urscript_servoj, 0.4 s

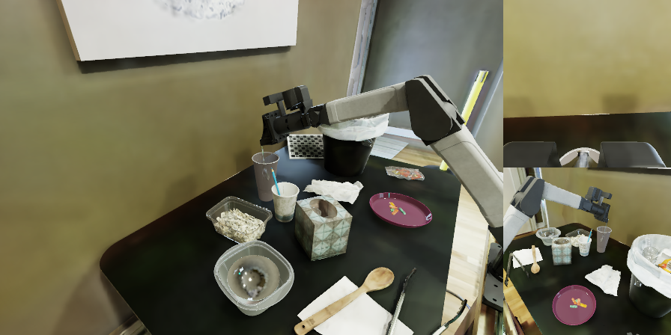R joints 1 135 114 -2 0 -1, 664 7 228, 92 2 -39, 2 -100 0, 8. Camera 138 604 546, 62 -63 -46, -72 -69 -3
servoj([0.0090, 2.3589, 1.9953, -0.0356, -0.0077, -0.0097])
rq_move(228)

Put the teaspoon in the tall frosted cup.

servoj([0.0063, 2.4313, 1.9736, 0.0707, -0.0124, -0.0056])
rq_move(255)
